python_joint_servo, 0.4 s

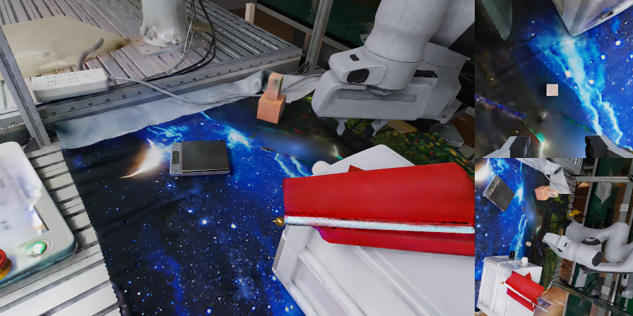R joints -14 3 22 -160 -9 164 2, 372 63 129, 2 -2 -100, 87 -50 3, 42. Camera 841 307 453, -45 -60 -66, -83 56 6
arm.servo_j([-0.243, 0.052, 0.387, -2.798, -0.164, 2.858, 0.037])
arm.gripper.move(0.042)

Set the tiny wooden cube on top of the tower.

arm.servo_j([-0.115, 0.287, 0.263, -2.692, -0.390, 2.951, 0.228])
